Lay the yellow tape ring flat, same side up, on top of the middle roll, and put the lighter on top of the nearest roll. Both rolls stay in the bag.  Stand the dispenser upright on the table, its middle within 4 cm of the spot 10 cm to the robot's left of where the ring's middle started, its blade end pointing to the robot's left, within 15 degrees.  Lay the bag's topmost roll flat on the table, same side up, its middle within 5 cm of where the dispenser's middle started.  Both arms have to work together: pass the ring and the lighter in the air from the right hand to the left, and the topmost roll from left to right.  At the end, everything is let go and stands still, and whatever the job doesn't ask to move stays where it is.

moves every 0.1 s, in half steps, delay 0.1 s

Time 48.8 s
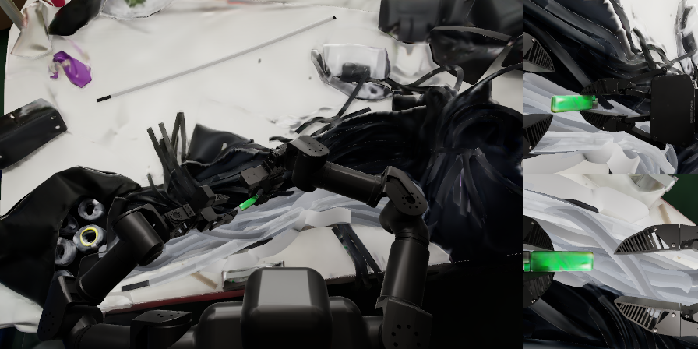C565 R492765351466591475442500581023e585702320 L477757342562564545559500419046e386727255

R491494505 L508498499
R493494503
R496494501
R498494502
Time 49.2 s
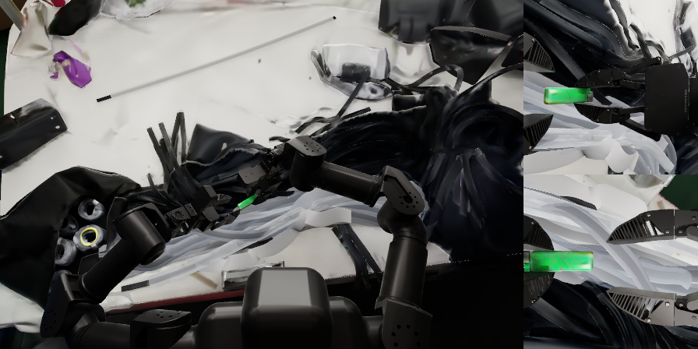C565 R491765351466591475442500581023e584702320 L478757342563564544558500418046e387727257

R498494502
R498494502
R498496502
R500498500
hold
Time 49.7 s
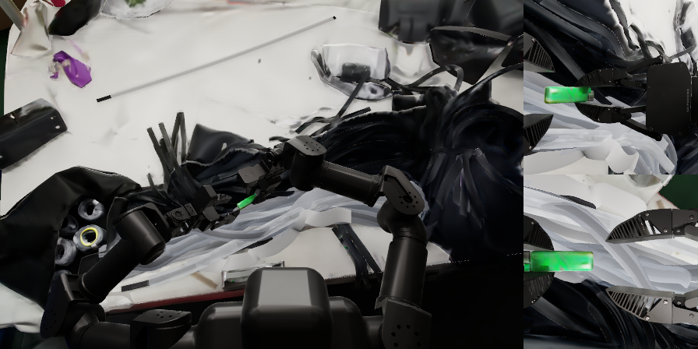C565 R490765351466591476442500581023e584701320 L478757342563564544558500418046e387728257

hold
L510510504500500500490
L519518507500500500490
L523518506498500500493
L519514507
L515510507
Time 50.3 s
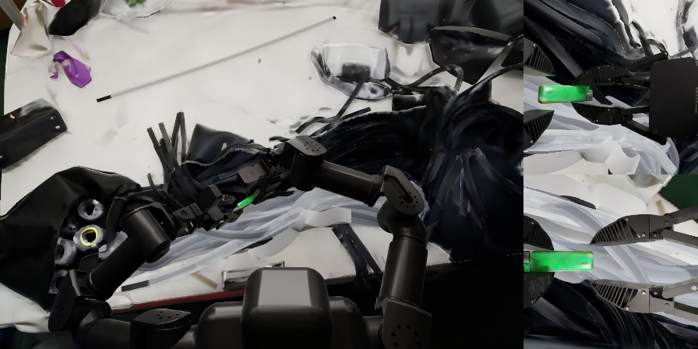C565 R490765351466591476442500581023e584701320 L481761344562564544558500418037e390731259

L512508504
L507506505
L507506505
L508508503
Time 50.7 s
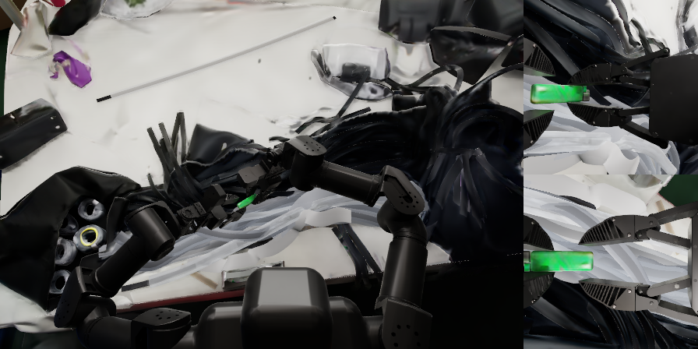C565 R490765351466591476442500581023e584701320 L483762345562564544558500419037e391733261

L506506501
L506504503
L506502503
L504502503500500500475
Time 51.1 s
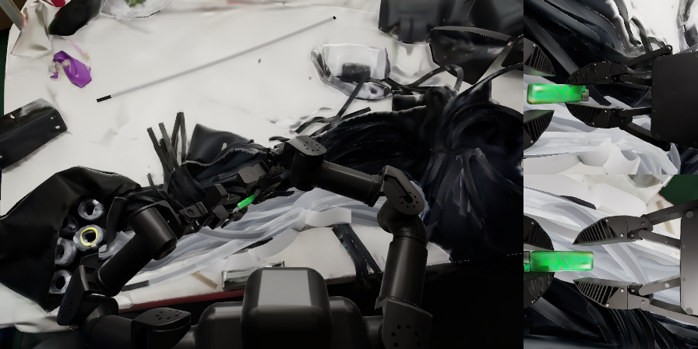C565 R490765351466591476442500581023e584701320 L484763346562564544558500418037e392734262

L502500500500500500475
L500500500500500500481
L500500500502500500490
L500500500502500500490
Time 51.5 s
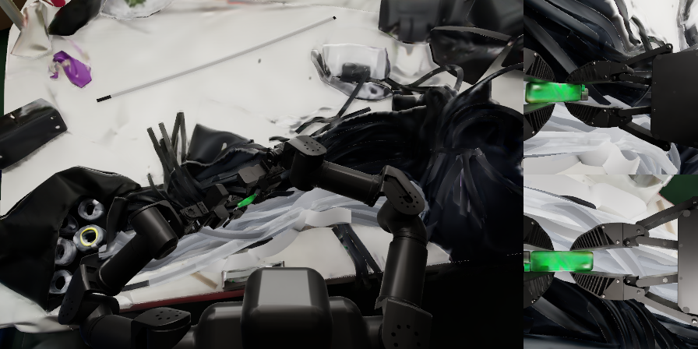C565 R490765351466591476442500581023e584701320 L484763346562564544558500418022e392734262

L500500500500500500490
hold
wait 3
R500500500500502500521
R500500500500502500521
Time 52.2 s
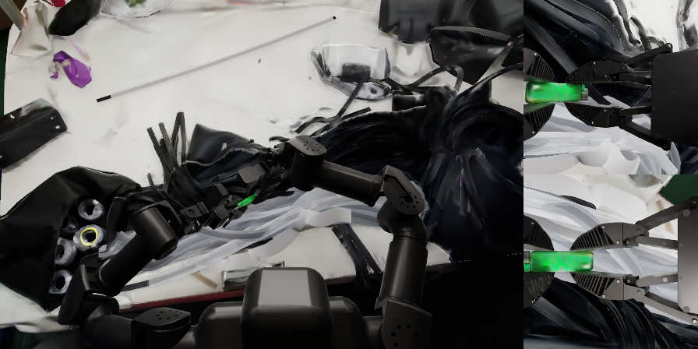C565 R490765351466591476442500582025e584701320 L484763346562564544558500418022e392734262

R500500502500500500517
R501500504500502500507
hold
hold
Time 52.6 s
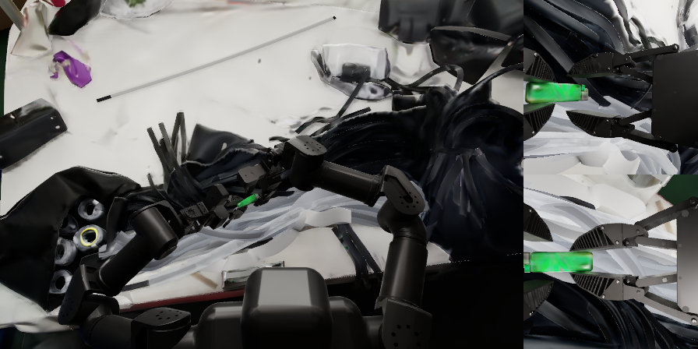C565 R490765351466591476443500582042e584701320 L484763346562564544558500418022e392734261

hold
hold
R516488511500500500505 L476486488500496500490
R535474520500500500505 L453470476502494498490
R544466530 L439464474504492499490
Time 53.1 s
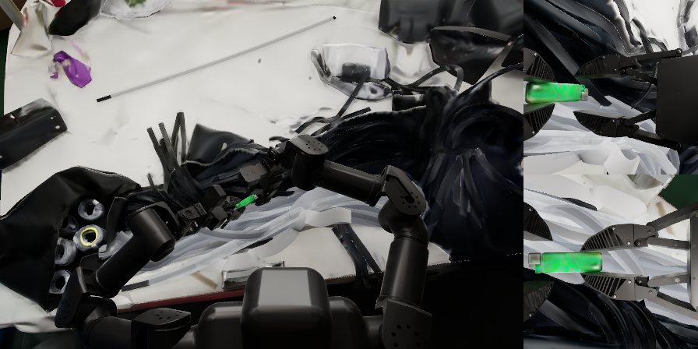C565 R494762353466591475442500582046e585700320 L480760344562564546560500420022e390731258

R527478521 L463482482
R524484516500500500517 L457496489502484500490
R530482517500498500516 L441502486502474498490
R529482521500502500512 L442506484502478498490
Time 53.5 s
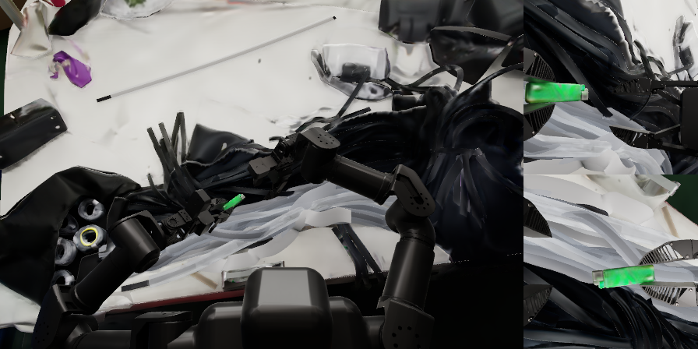C565 R500758357466591475442500581059e589698319 L469757341556562555569502427022e385726246

R527482519500502500520 L440510484502476498490
R532480517500500500517 L432508485505470497490
R526482516502500500513 L448508485502476498490
R526484516502500500521 L447508487502476498490
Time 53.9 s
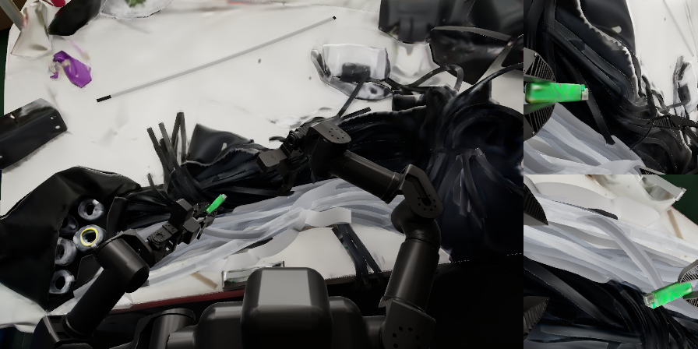C565 R505755360465591476443500582078e592697318 L457758339546559566581502441022e387729230

R530482517500500500517 L437504488505472497490
R527484519500502500513 L447508487503476496490
R513492508500500500506 L447508487502476498490
R504498503 L436506485504472499490
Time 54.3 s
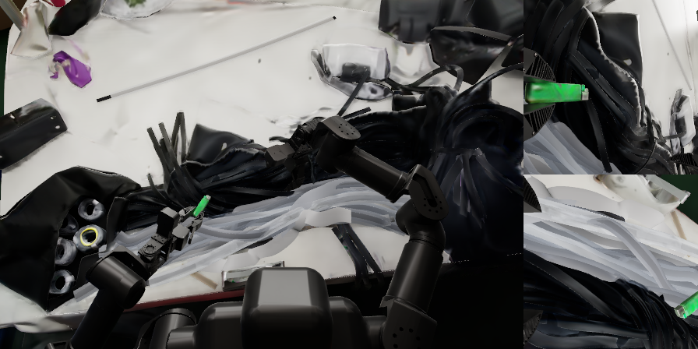C565 R510752362465591475442500582095e594696318 L444759337533556576591502459022e394735216

L448506485502478498490
L450508484502478498490
L438508482504472499490
L448508481504476499490
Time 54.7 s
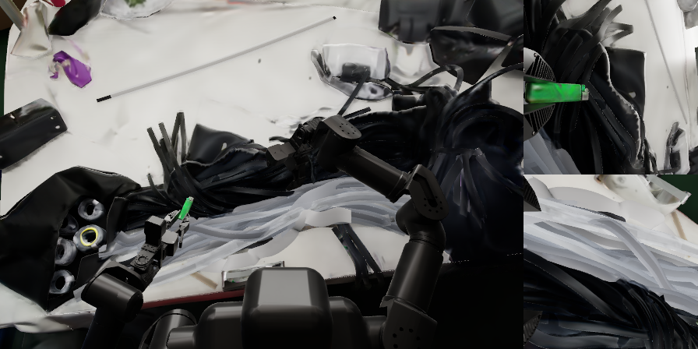C565 R510752362465591475442500582095e594696318 L432761334519553582597502477022e403738205

L449508477502476498490
L442510472502472498490
L447510475504476499490
L450512473502478498490
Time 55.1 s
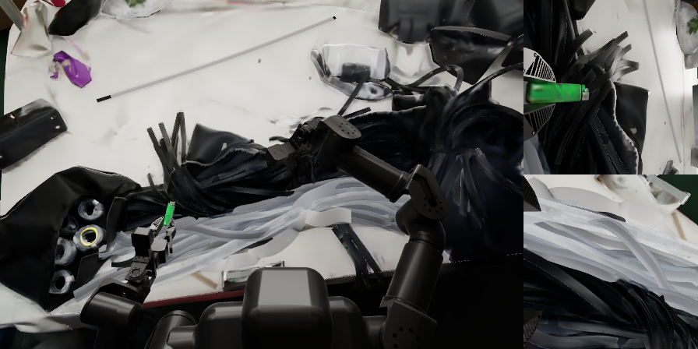C565 R510752362465591475442500582095e594696318 L422762330505551586600502493022e411739196

L443514466502474498490
L444510468502474500490
L449514465502476500490e537482462
L445512465504474501490e537476460
